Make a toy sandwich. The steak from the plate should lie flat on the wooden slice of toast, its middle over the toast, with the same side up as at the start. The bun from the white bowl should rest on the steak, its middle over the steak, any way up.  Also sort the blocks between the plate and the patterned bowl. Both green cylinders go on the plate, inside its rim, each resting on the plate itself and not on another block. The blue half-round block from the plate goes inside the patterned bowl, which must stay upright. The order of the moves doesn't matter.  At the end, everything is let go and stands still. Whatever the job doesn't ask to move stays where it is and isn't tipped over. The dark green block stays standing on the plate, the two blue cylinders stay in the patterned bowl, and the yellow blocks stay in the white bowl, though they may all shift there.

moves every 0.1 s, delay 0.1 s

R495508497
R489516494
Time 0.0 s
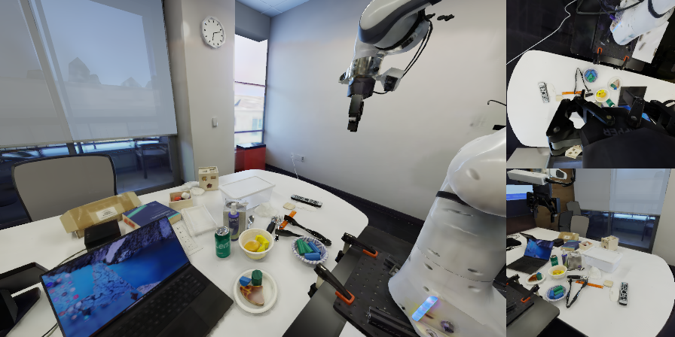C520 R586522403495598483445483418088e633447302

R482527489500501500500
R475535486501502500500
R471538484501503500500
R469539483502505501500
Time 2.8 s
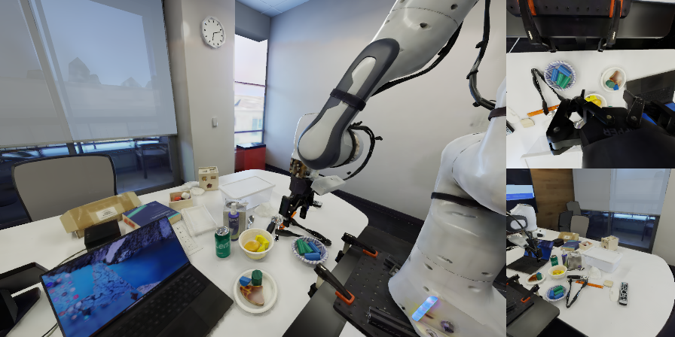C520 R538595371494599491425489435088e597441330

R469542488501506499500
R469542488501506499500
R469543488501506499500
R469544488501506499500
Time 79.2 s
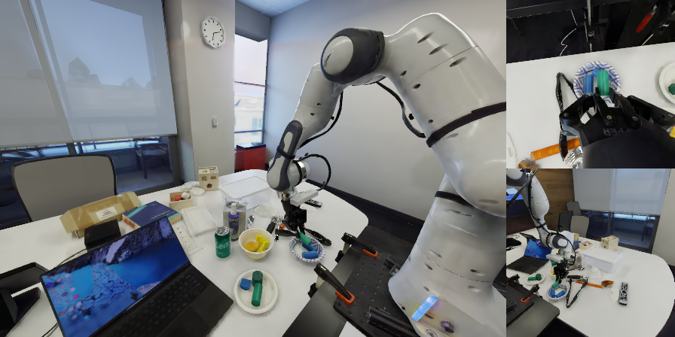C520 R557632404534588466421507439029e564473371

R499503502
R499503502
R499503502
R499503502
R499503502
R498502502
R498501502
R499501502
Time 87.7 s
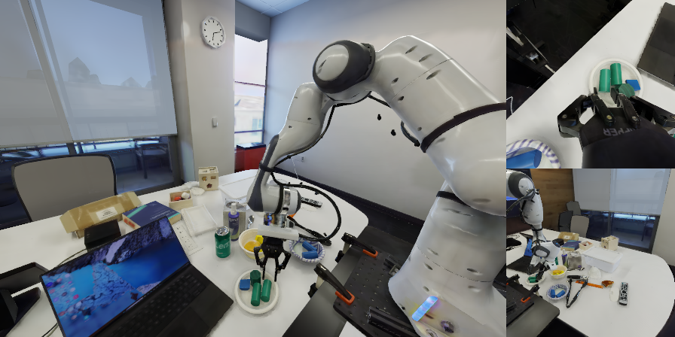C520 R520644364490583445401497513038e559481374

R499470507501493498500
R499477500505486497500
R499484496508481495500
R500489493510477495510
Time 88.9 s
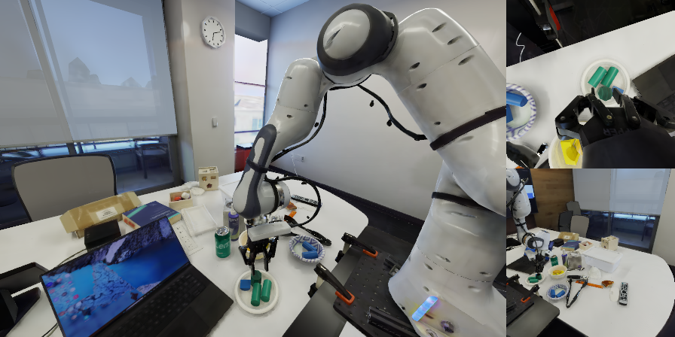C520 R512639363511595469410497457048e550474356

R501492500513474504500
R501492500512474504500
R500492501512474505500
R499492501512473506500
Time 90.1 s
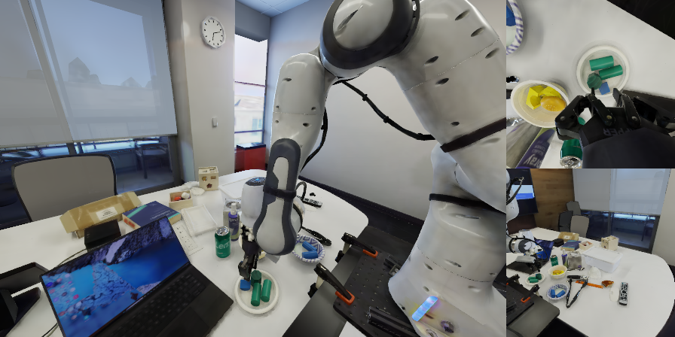C520 R504638361497600500460499408048e545473345

R499501499504487503500
R499504499503492501500
R497506500502494501500
R496508499502495500500
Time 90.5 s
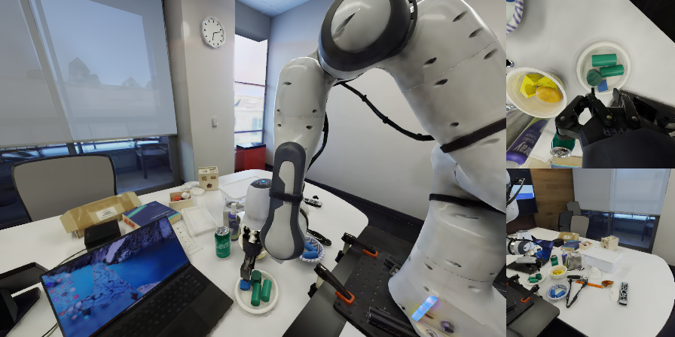C520 R502638360492600502471500404048e545474345

R495507500502496500500
R495506501502496500500
R496504502502497500500
R497503503502497500500
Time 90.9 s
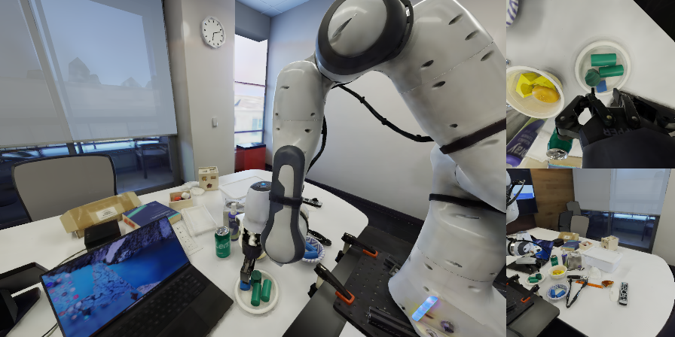C520 R502639360491600503473500404048e544475345

R498502503501497500500
R498502503501497499500
R498502502
R499501501
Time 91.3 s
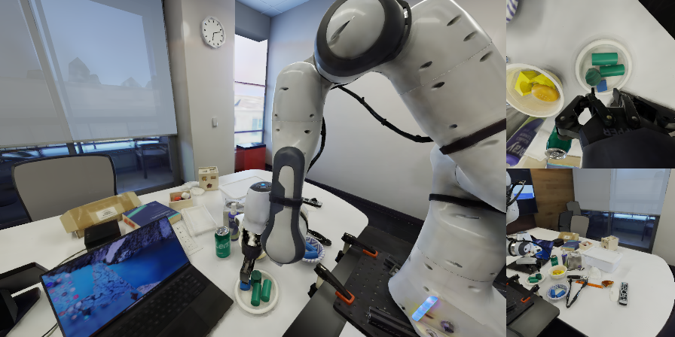C520 R501640360491600503475501403048e543476344

hold
hold
hold
hold
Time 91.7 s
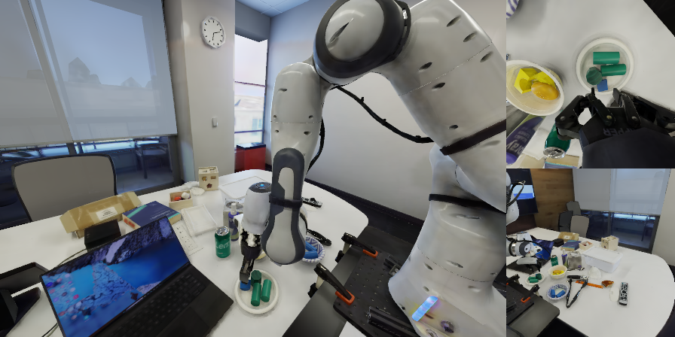C520 R501640360491600504476501403048e543476344

hold
hold
hold
hold
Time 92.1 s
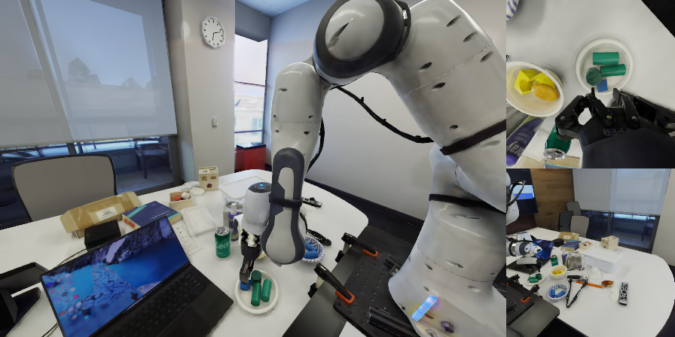C520 R501640360492600503475501403048e543476344

hold
R500498498501495500500
R500497496502490499500
R499500496504484499500
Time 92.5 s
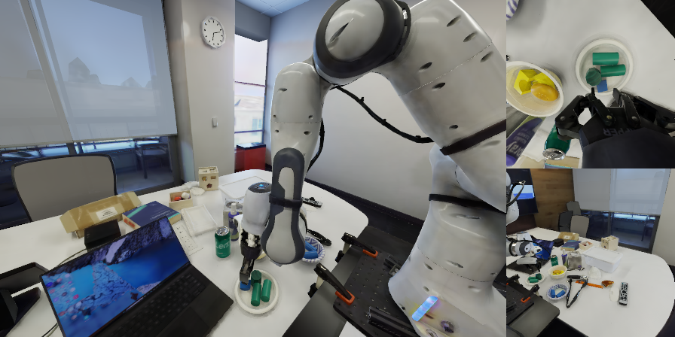C520 R501640360492600503477501403048e543476344

R499503497505479498500
R499511499504482498500
R499518502503486499500
R498524504502491500500
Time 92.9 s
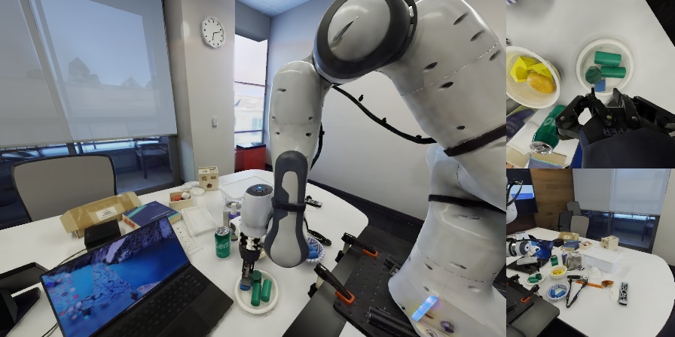C520 R501641358493600506493505400048e541477340

R498528505501494500500
R497527505501496501500
R497524504501496502500
R496517503501497502500
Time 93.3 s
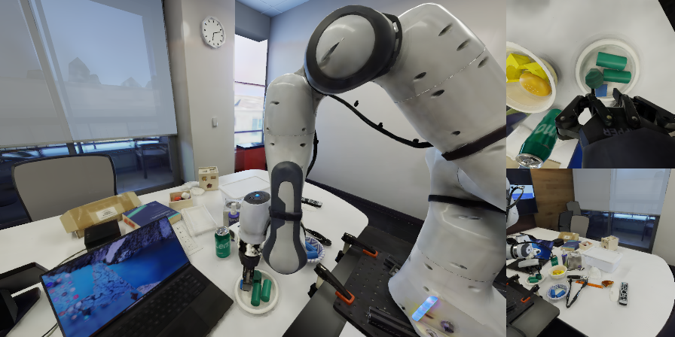C520 R501648359495600506495506400048e538482341

R496511503501497503500
R496506502501497503500
R497503502501497503500
R497502502501497502460
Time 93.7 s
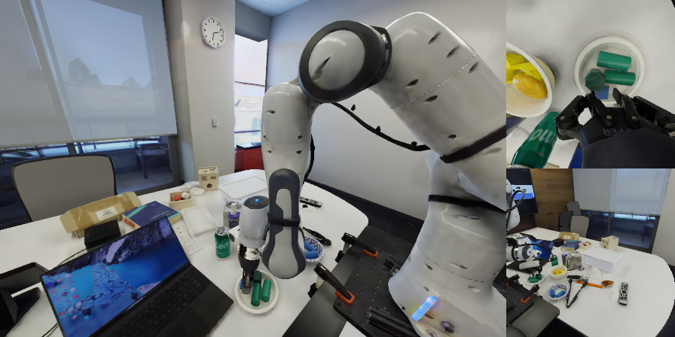C520 R501650359495600506495506400048e536485341

R498502502501497502460
R499502501501498502460
R499502501500499501465
R500502500500499500472
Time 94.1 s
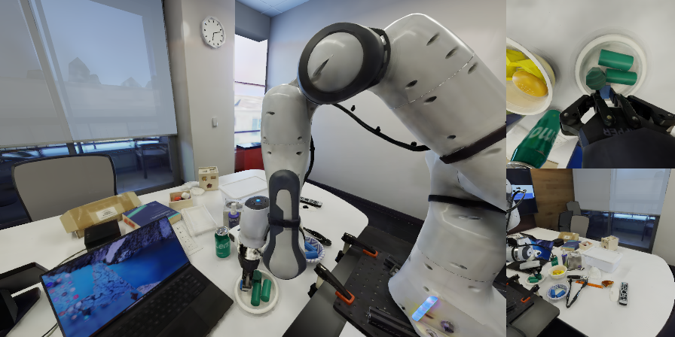C520 R500650360493600507497506400028e536485341

R501502500500500500472
R501502500500500500472
R501502500
R501502500
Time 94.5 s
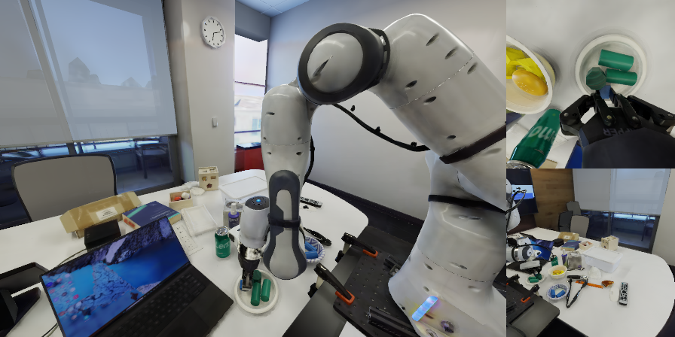C520 R500650360493599507499507400028e536485341

R501502500
R501502500
R501495497
R501488494
R499482492
R497475490
R500468492
R505462495
R512456499499502498490
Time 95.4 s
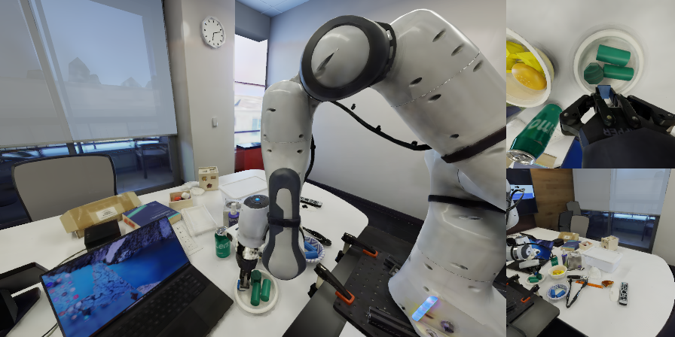C520 R498646358491599507500507400028e538482339

R517452503499503497490
R517460502499502497490
R515470500499502497490
R513479498
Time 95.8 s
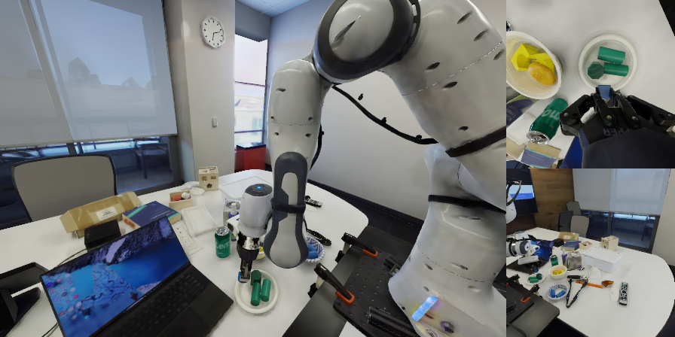C520 R499639359491599508498508400028e541476339

R512486497
R510489497
R509490498
R507490499
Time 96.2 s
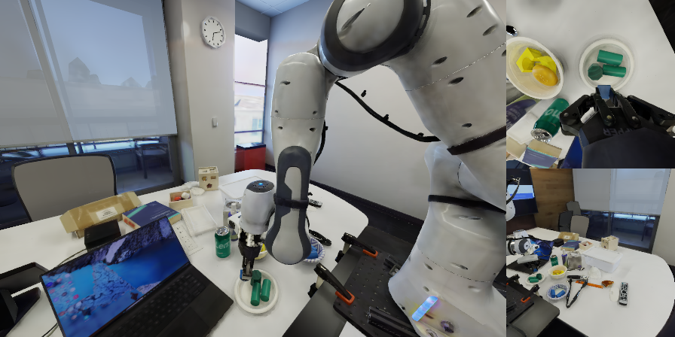C520 R500637359492599507498507400028e543473338

R504491499
R503494499
R501498499
hold
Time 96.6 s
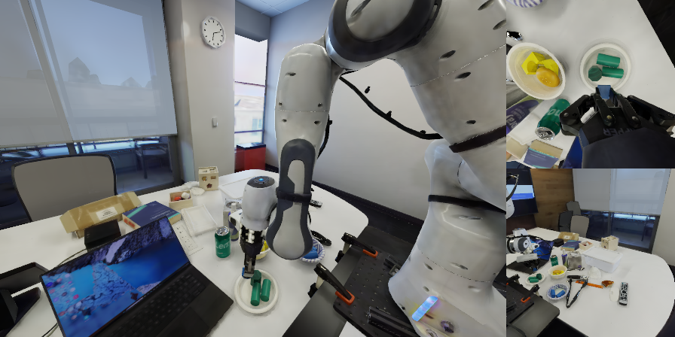C520 R502634359493600507497507400028e545470338

R499503499
R498503499
R498503499
R498503500
R498503500
R498503501
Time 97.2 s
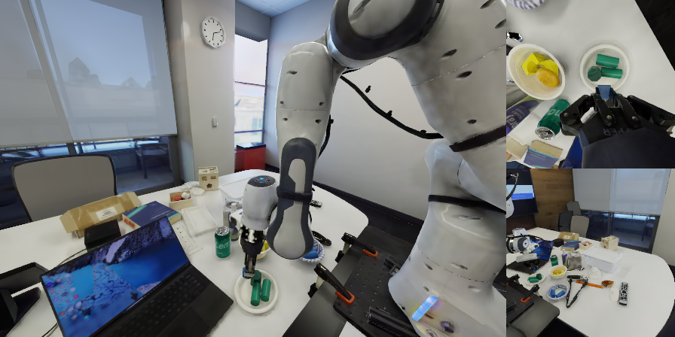C520 R502634359494600507497507400028e546470338

R498503501
R498503501
R498503501
R497502501
R497501501
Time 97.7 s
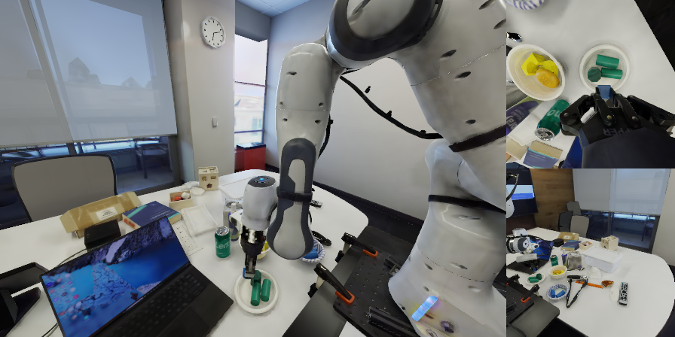C520 R502634359494600507497506400028e545470338

R498501501
hold
hold
hold
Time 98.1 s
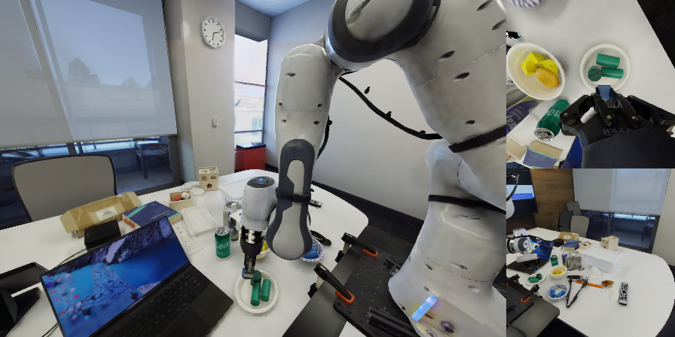C520 R502634359494600507497507400028e545471339

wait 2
R507499506
R514499512
R526500520498502500490
R536500525497504499490
R539499526496505499490
R541498526495505499490
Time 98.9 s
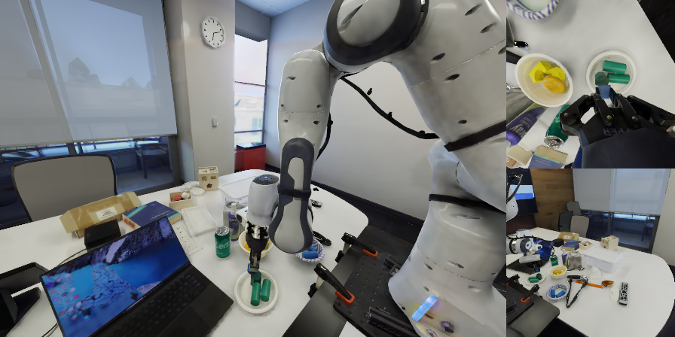C520 R508635366495600506494505400028e547471344

R540496524495505499490
R538494521495505499490
R539493521495505499490
R540492521494505498490
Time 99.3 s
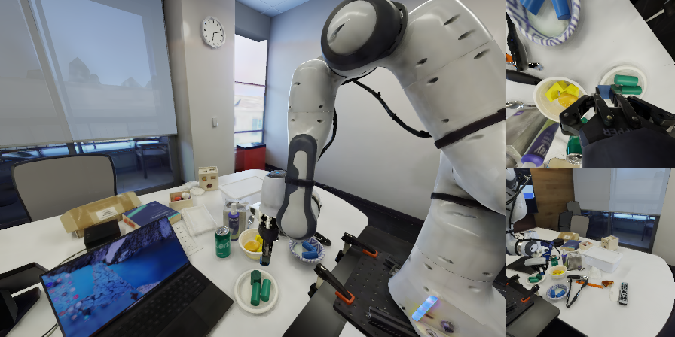C520 R518637375496600501487501401028e553471356

R539491520494505498490
R541491521494505498490
R542490522494505497490
R541491520494504497490
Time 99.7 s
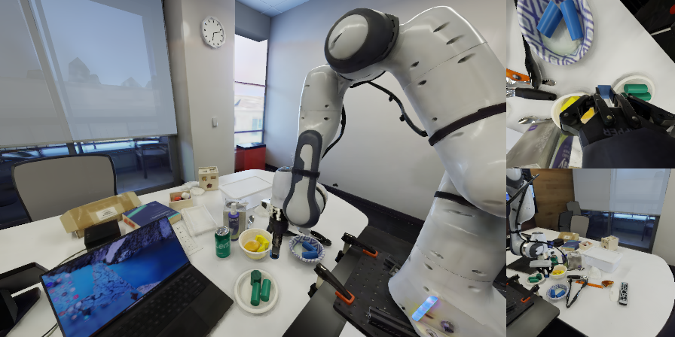C520 R530637385497600496478495402028e564470368

R541491520494504497490
R540491521494504498490
R538492521495504498490
R536493521495503498490
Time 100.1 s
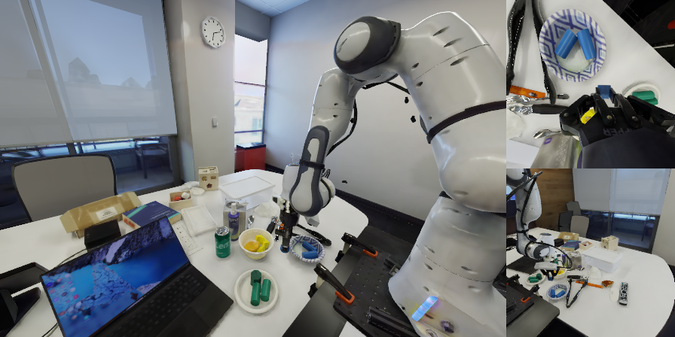C520 R540637392498600491473491404028e573470374

R531495519496502497490
R526496516497501498490
R521496513497501498490
R517497509497500498490
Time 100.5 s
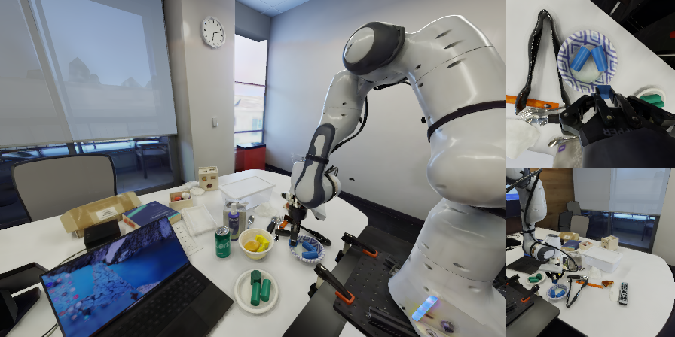C520 R550637399498599488468487406028e582470379

R514497506498500498490
R511499505
R510501503
R509503502499498498490
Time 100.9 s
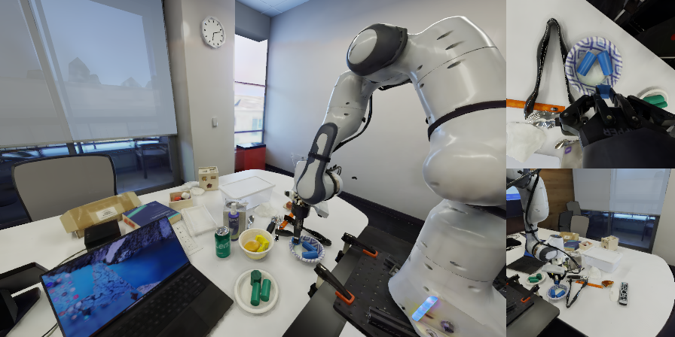C520 R553637402497599487467487407028e585470380

R510504503499498498490
R511505503499498498490
R511505503499498498490
R509504502499498498490
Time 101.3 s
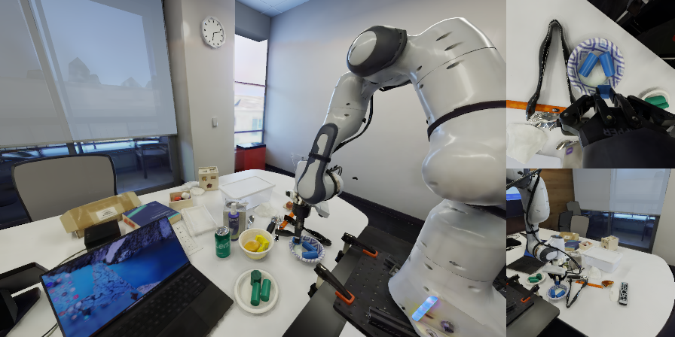C520 R554637403497599487467486407028e586470381

R508503501499498498490
R507502500499498498490
R506501500499498498490
R506501499499498497490
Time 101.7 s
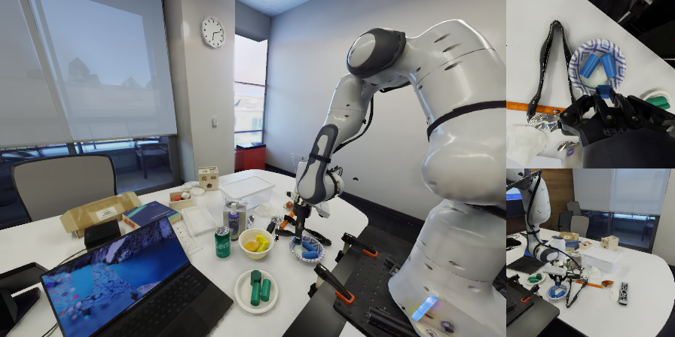C520 R555638403497599486467486407028e587471382

R505501500
R504500500
hold
hold
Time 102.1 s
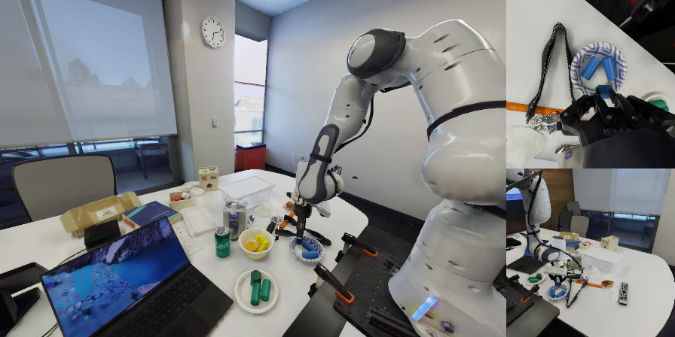C520 R556638403499599485469486406028e587471382

hold
hold
hold
hold
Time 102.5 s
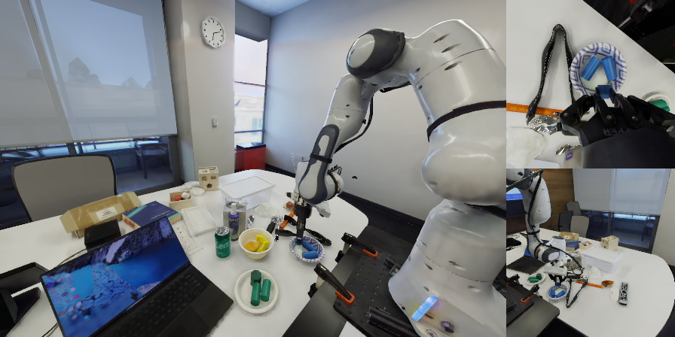C520 R556638403500599485468486406028e587471382

hold
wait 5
R500508500
R500516500500498500490
R500525500
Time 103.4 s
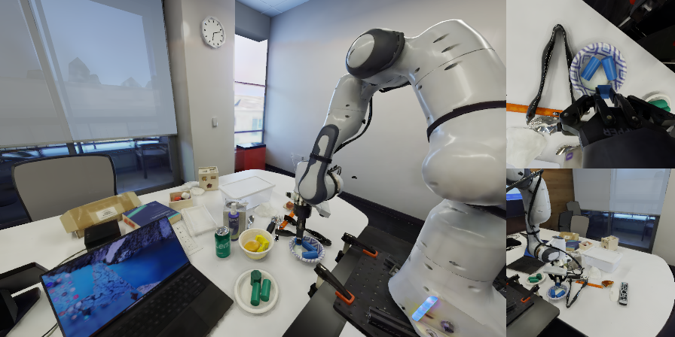C520 R556639403500599485468486406028e585472382

R499532500
R498533500
R498532500
R497524500
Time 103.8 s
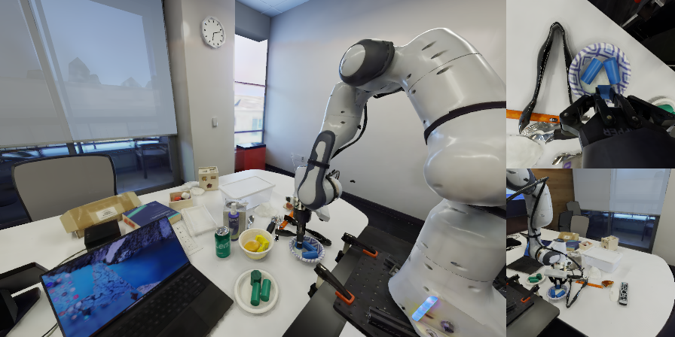C520 R557645402502599484469486406028e583476384

R497516501
R497510502
R497506503
R497505502502500502514
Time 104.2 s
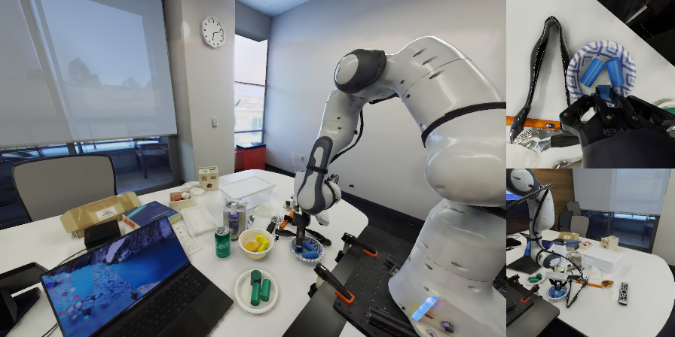C520 R557648402502599484469485406028e582479386

R497505501502500502511
R498505500501500501511
R499504499
R499502500
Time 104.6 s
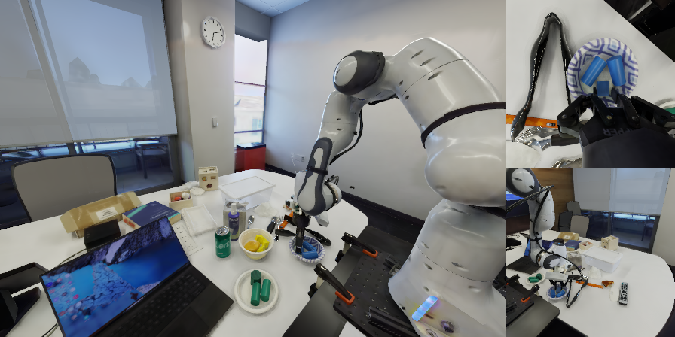C520 R557649402501599485469486406039e582480387

hold
hold
hold
hold
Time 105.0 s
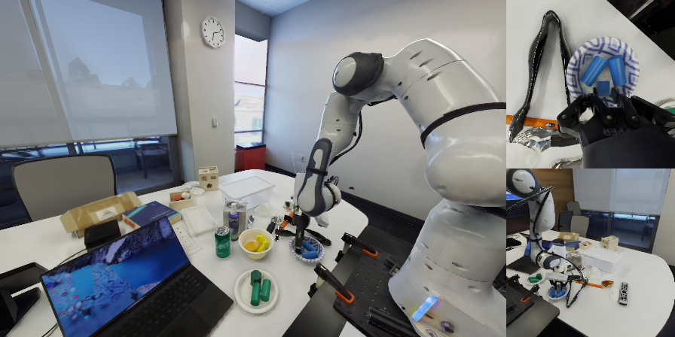C520 R556649403500599486469486406039e582480387

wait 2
R502490498
R503480497
R501468499
R500458500
R493455498499499500540
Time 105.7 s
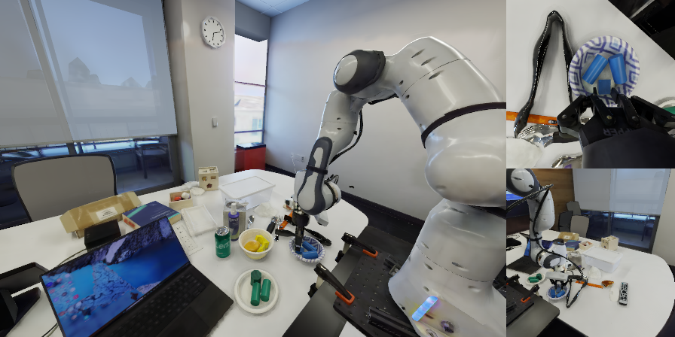C520 R556647404500599487469487406039e582479386

R487457497499498501540
R476464495500494503539
R467472493500491505530
R463479492501489506521
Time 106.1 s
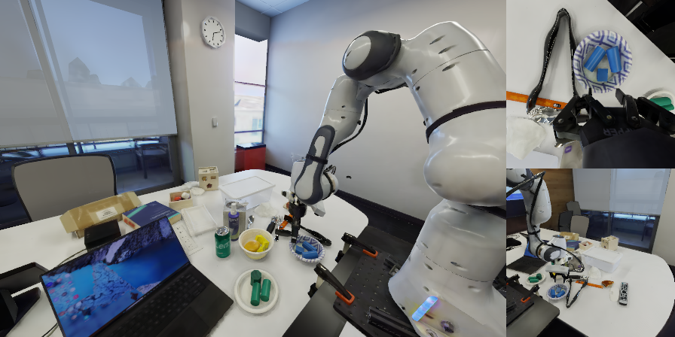C520 R548637406498599489473489404068e584472381

R460484493501487506513
R458487496502485507500
R456489500502485508500
R453491501502484508500
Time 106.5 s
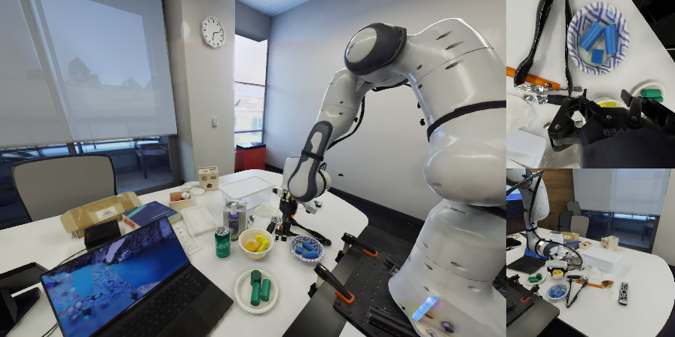C520 R535633404493599490486489402081e582471380

R451493501502484509500
R451496501502484509500
R453500500501485509500
R458503501501487508500
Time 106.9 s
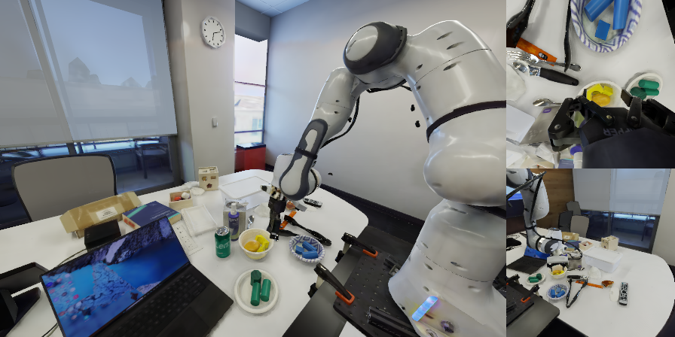C520 R522631404487599491501491400081e581472380

R464505501500489508500
R470506502500491507500
R475505502500492506500
R480506501500494505500
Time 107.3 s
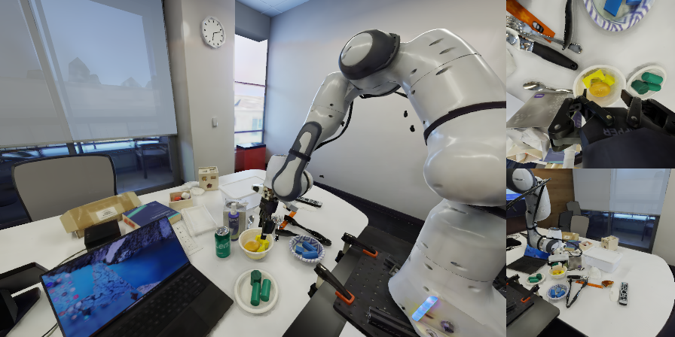C520 R513632403483598490510492401081e579476382

R485507501500496504500
R487508501500497503500
R489508500500498502500
R489508500
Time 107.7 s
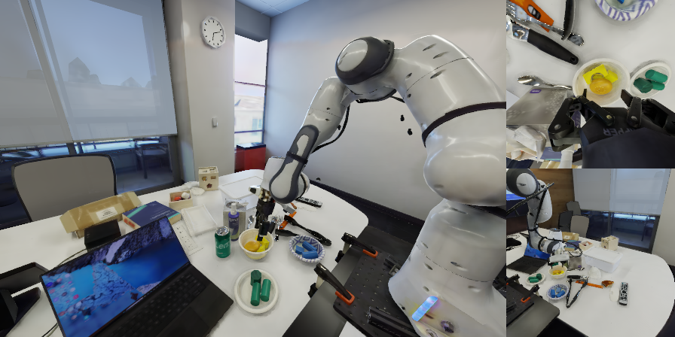C520 R510634403481598489512492401081e578478384

R489508501
R492506502
R494504503
R497502503
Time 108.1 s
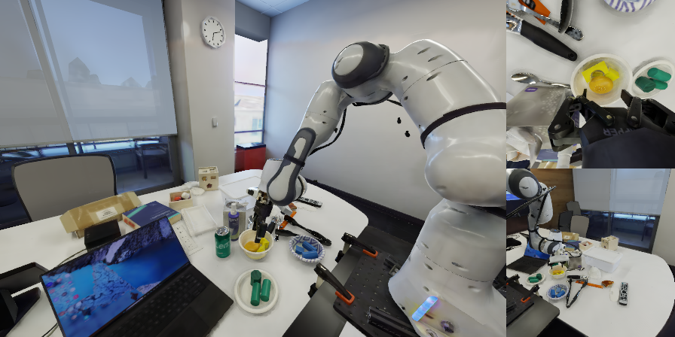C520 R508636402481598489513492401081e577480384

R498501503
R498501503
R498500502
R498500502
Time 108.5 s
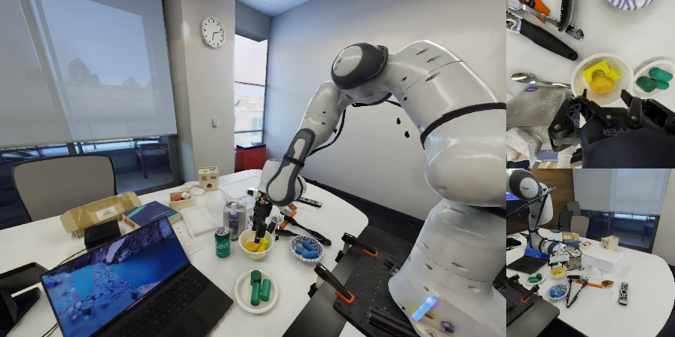C520 R507636403481598489513492401081e576481385

hold
hold
hold
hold
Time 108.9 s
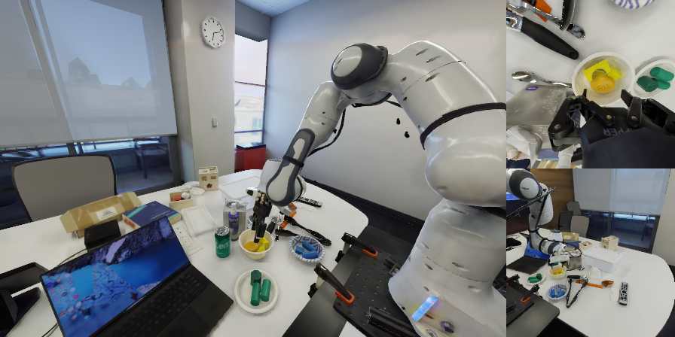C520 R507636403480597490514492401081e576481385

hold
R498507499500499501500
R495514499
R493523498499499501500
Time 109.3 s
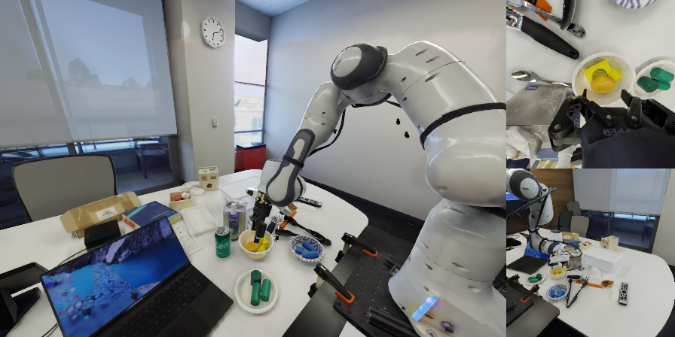C520 R507637403480597490515493401081e575482385

R491531497
R491531497
R492528498
R494523498
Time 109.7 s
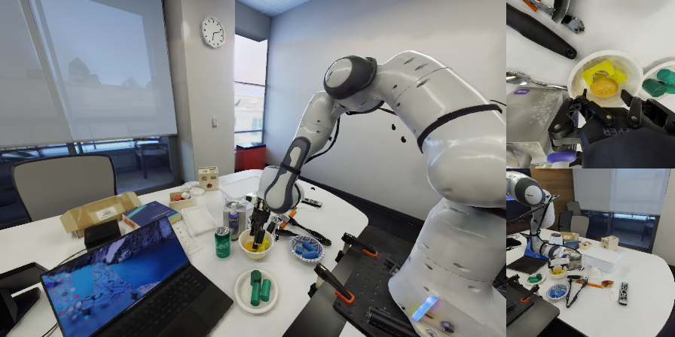C520 R505645402480597489515492402081e573488387

R495518499
R497511500
R498505501
R498501501
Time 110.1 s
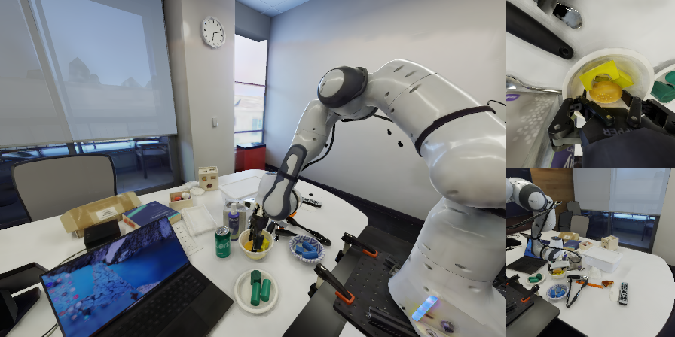C520 R504650401479597489515492402081e570492388

hold
R500499500500500501460
R500500500500500501460
R500500499500500501460
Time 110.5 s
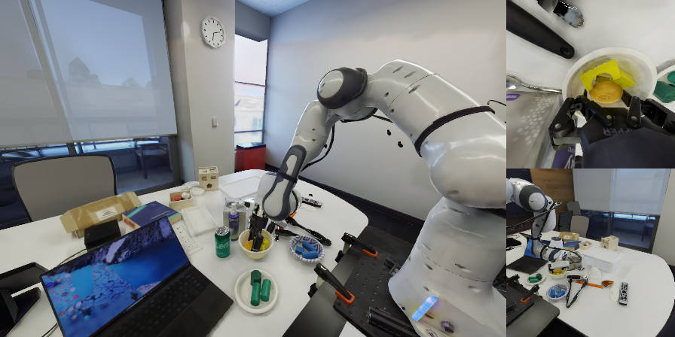C520 R504650402479597489516492402073e570493388

R501500499499500500460
R501499499499500500460
R501499500500500500460
hold
